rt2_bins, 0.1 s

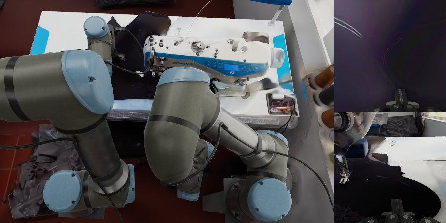R 438 -18 17, 93 0 -36, -1 -100 -1, 0. L 555 257 18, 20 1 -98, 0 -100 -1, 0. Camera -30 8 967, 36 0 -93, 4 -100 2

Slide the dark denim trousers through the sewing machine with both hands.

0 133 128 128 128 128 128 254 132 128 128 128 128 128 255
